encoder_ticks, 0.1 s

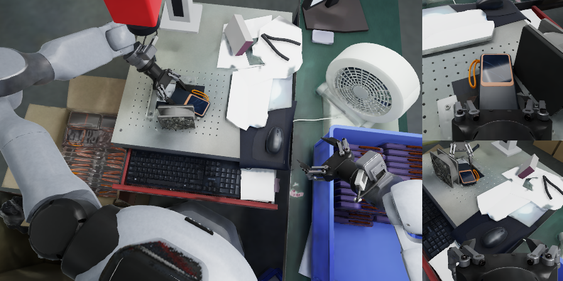R joints -130 -8 104 122 57 -39 -43, 423 -169 219, 36 55 -75, 92 -36 18, 90. L joints 147 27 -86 -73 -52 -14 63, 466 286 24, -3 -67 -74, -100 0 4, 69. Camera 128 -16 937, 26 13 -96, 46 -89 0
564,1959,3233,3432,2693,1600,1560,90,3725,2351,1072,1218,1458,1890,2766,69

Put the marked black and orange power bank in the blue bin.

534,1831,3225,3397,2725,1606,1623,90,3707,2352,1053,1212,1450,1892,2756,28
